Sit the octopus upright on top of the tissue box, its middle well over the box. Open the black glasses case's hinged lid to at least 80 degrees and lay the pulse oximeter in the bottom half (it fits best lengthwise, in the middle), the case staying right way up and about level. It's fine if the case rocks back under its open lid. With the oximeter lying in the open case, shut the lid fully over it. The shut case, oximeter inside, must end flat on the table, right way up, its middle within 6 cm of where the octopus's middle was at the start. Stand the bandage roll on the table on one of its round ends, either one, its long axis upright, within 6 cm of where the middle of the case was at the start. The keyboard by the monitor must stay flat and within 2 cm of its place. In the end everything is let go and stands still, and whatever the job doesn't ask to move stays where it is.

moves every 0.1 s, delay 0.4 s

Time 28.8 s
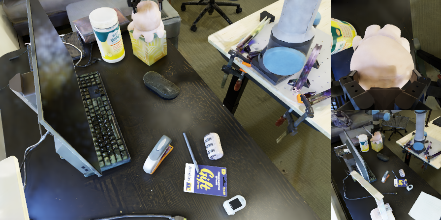C555 R484624452501600499596499530085

R500473500
R500476500
R500482500
R500488500
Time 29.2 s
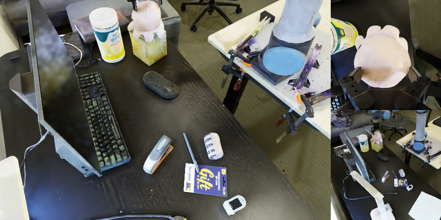C555 R484619452501600499596499530085

R500492500
R500495500
R500496500
R500498500
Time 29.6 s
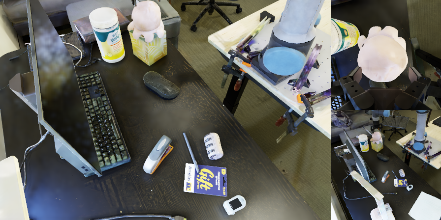C555 R484614452501600499596499530085

hold
hold
hold
hold
